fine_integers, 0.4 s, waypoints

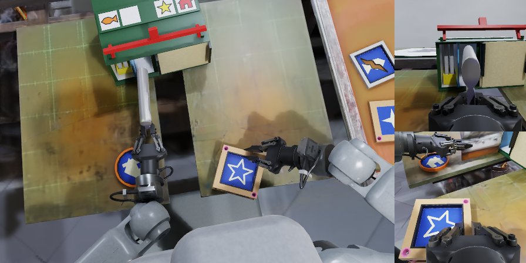R 295 -162 53, 30 64 -71, 90 -43 -1, 18. L 434 84 67, 98 -8 -20, -9 -100 0, 14. Camera 112 5 1153, 24 -4 -97, -18 -98 0
29471,-16227,5338,-21779,-13724,-8951,1787,43407,8410,6701,23928,-1023,19493,1400

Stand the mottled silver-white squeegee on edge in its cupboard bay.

29503,-16244,4603,-21762,-13746,-8970,0,43419,8417,6701,23931,-1032,19497,0
